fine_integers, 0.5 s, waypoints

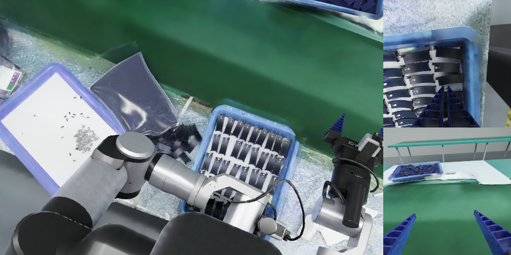R 543 -301 137, 97 -1 -24, -1 -100 -1, 103. L 204 -97 41, 3 -14 -99, -100 6 -4, 8. Camera 135 22 1155, 22 9 -97, 38 -93 0
54306,-30148,13675,24775,-252,19311,10340,20436,-9695,4137,21009,-22278,1929,827

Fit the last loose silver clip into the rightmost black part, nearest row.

54317,-30127,13696,24771,-264,19313,10340,20376,-8571,3138,19942,-23987,544,264
